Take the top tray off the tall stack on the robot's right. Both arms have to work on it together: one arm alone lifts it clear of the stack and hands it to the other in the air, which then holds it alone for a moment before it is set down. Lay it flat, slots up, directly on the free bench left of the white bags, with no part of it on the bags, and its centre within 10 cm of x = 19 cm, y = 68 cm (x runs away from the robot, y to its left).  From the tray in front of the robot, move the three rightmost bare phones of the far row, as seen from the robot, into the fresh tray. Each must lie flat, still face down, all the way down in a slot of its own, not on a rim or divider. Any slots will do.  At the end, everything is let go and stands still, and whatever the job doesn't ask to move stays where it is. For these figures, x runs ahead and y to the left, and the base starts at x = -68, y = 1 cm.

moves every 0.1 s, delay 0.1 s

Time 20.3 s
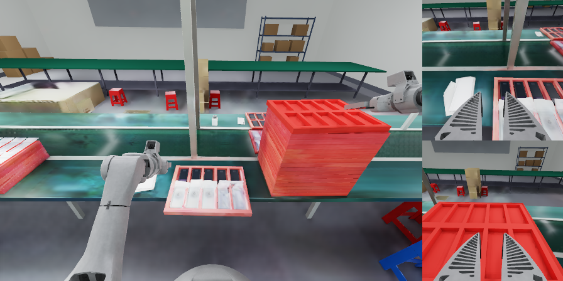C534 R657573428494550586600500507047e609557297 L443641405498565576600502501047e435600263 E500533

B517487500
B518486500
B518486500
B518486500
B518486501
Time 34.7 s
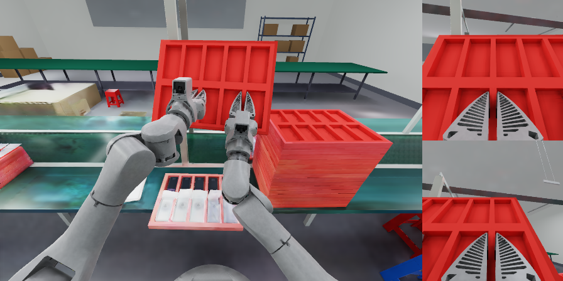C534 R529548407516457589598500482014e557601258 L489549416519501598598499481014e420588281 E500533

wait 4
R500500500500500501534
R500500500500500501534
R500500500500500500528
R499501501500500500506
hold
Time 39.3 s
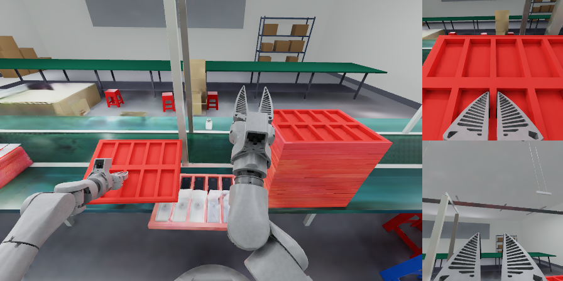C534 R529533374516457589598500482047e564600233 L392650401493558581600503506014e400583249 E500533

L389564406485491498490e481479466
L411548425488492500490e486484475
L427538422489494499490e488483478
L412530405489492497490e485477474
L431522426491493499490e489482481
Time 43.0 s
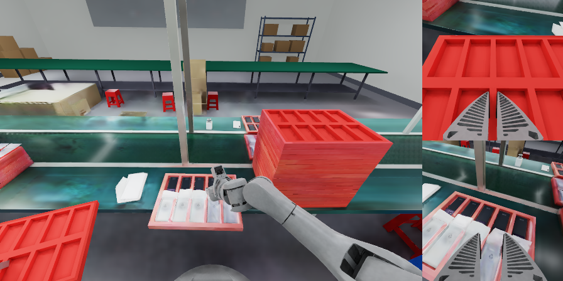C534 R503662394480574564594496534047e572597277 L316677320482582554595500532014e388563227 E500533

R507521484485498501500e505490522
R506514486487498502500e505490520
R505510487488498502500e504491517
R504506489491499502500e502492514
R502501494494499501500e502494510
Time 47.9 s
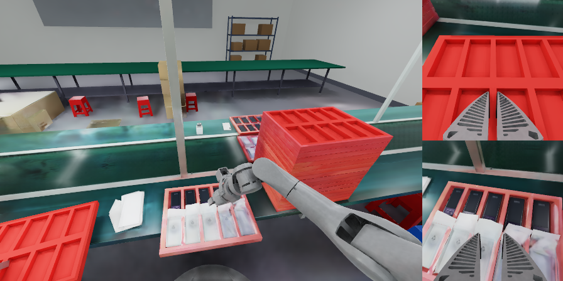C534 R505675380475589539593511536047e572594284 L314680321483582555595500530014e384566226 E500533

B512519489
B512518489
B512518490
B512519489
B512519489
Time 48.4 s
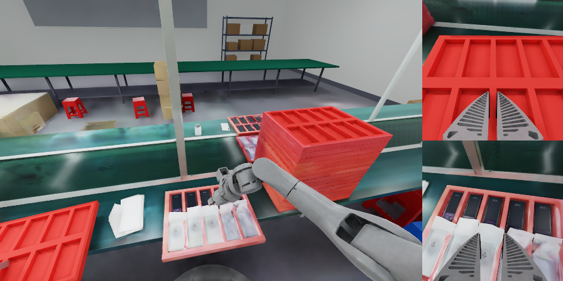C534 R506675379474589538592511537047e574594284 L316680316482582554595500532014e388567223 E500533

B512519489
B512519489
B512519489
B512519489
B512519489
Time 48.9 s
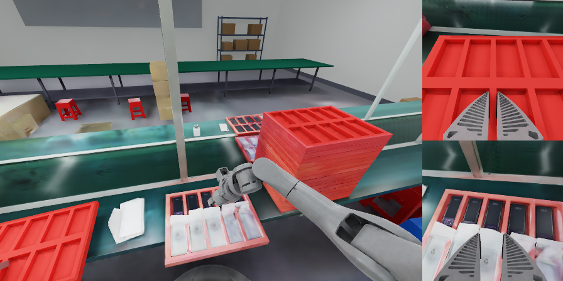C534 R504679377474589538592511537047e572598281 L314684316482582555595500531014e385571222 E500533

B512519489
B512519489
B512519489
B512519489
B512519489
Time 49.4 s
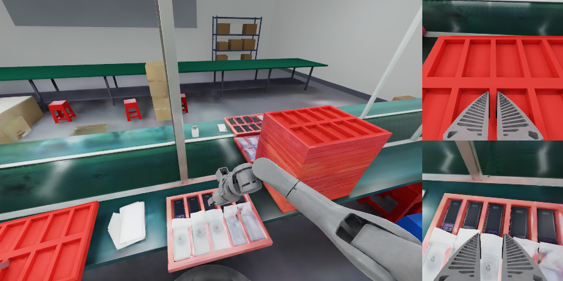C534 R505674381474589538592511537047e573593286 L315679320482582554595500532014e386565226 E500533

B511519489
B511519489
B511519489
B512519489
B512519489
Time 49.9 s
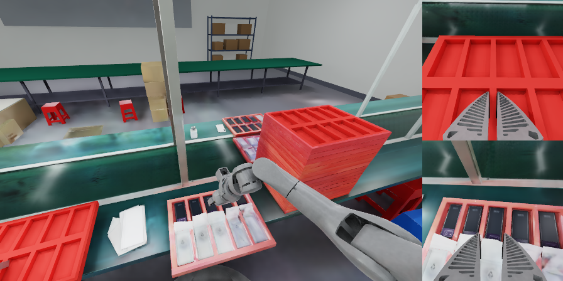C533 R504672382474589538592511539047e573590288 L314677317481582554594500533014e387563225 E500533

B512519489
B512519489
B509515493
B507511496
B504507498
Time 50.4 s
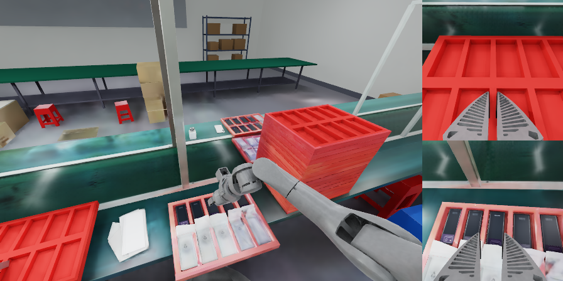C534 R503674377474589538592511537047e571593282 L313679315482582554595500532014e384565221 E500533

hold
hold
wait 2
L500504502e500502503
L500515505501500500490e500506512
L501527509e501510522
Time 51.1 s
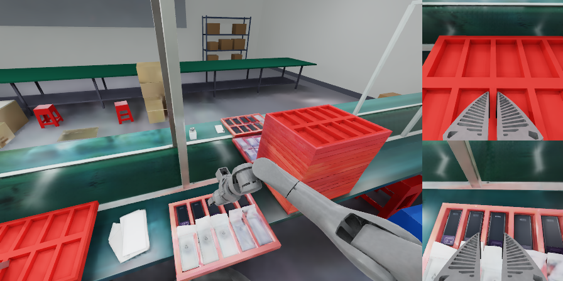C534 R507676379474589538592511538047e576595285 L318682315481582554594499533014e391568223 E500533

L501530511502501500490e501511528
L502525513e501510528
L501515510501501501490e501506520
L500505507e500503510
L499500503
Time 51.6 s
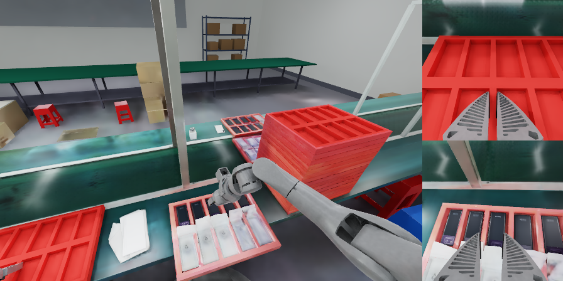C534 R507676379474589538592511538047e576595285 L319694318482581556595499532014e391572233 E500533

hold
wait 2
L501503500
L500505500
L501505501
L501504501
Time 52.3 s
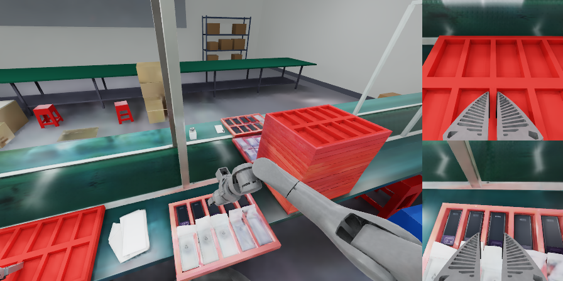C534 R507676379474589538592511538047e576595285 L319695318482581556595500532014e391572234 E500533

L501505501
L501505500
L500504501
L501505500
L501505500
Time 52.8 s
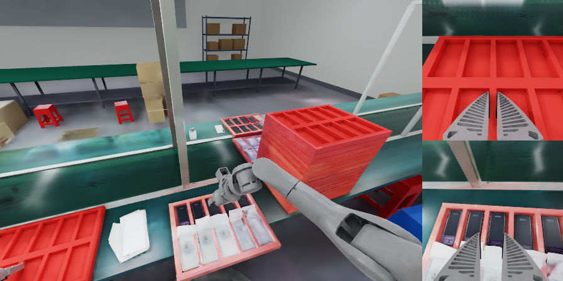C534 R507676379474589538592511538047e576595285 L319697319482581556595499532014e391573236 E500533

L500500500
L500500500
L500500499
L500501498
L500501498
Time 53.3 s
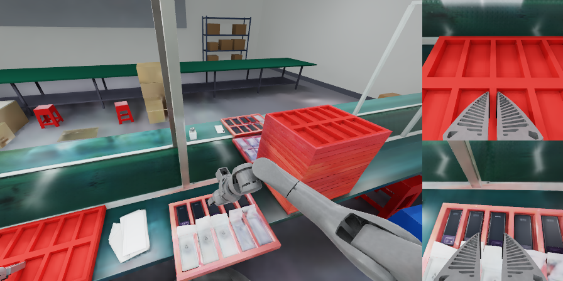C534 R507676379474589538592511538047e576595285 L319696320482581556595499531014e391573237 E500533

L500501498
L500501498
R500500500500500500540 L500501499500499500530
R500500500500500500540 L500501499500499500530
R500500500500500500540 L500487500501500500522
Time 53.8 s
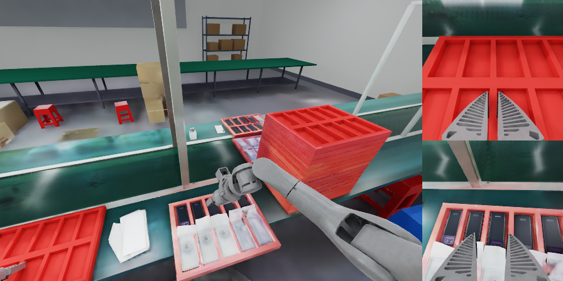C534 R507676379474589538592511538074e576595285 L319697319482581556595500531028e391572236 E500533

R500500500500500500536 L500472500
R500500500500500500526 L503466498499501500472
R500500500500500500511e506497504 L506467497498501500472
Re507497504 L506469498499500500489
R502499503 L505482497
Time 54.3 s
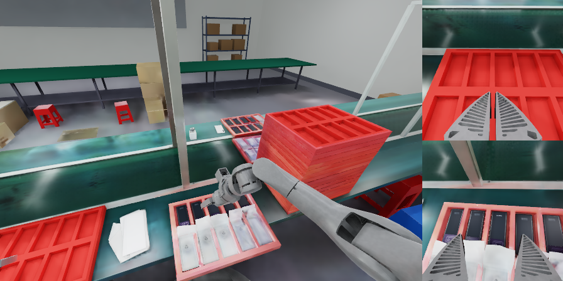C534 R507676378473589538592511539119e577594285 L319682321482580557595499532010e390568225 E500533

L506486497499501500490
L506485499499500500489
L505484501
L505488500
L504490499
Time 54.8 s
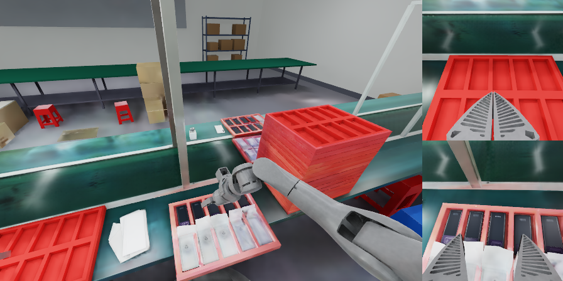C534 R507675379474589538592511538119e578594286 L321673321482581556595500532000e390565219 E500533

L503492500
L503494500
Re505497503 L502495500
Re505497503 L502495500
R502499503 L502495500
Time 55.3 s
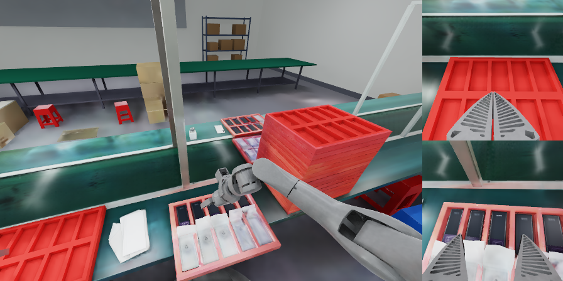C534 R507676378474589538592511538119e579593286 L322669321482581556595500532000e390564217 E500533

L502495500
L502497500
L501498500
hold
hold
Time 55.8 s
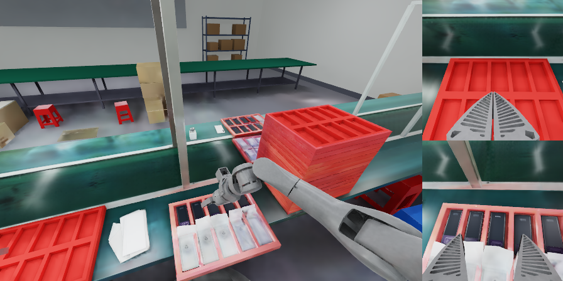C534 R507675379474589538592511538119e579593286 L323668321482581556595500532000e390564216 E500533

hold
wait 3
L505504503e501502501
L520513512501501499500e503508503
L542525525e507516506
L564531538501501497500e511524509
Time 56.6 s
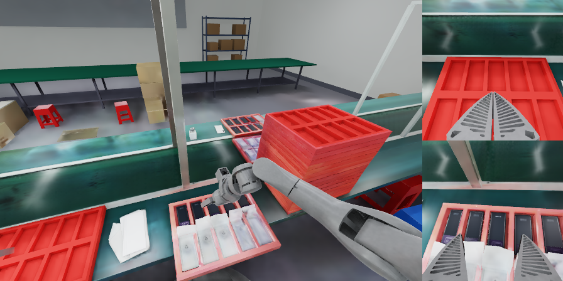C534 R507675379474589538592511538119e579593287 L328671323482581556595499532000e392566217 E500533

L585532549502502496500e515530513
L603529555503503494500e519533515
L617521558504503493500e522534517
L625510557504503493500e524533519
L627499552504504493500e525531521
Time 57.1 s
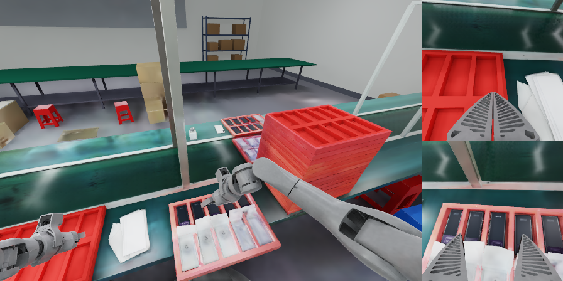C534 R507675379474589538592511538119e579593287 L375686347491580559596490528000e400580223 E500533

L619488546505505493500e524527520
L604482537504505494500e522522518
L580481526503504495500e517516515
L549485517502502497500e511509510
L520493508e504504504
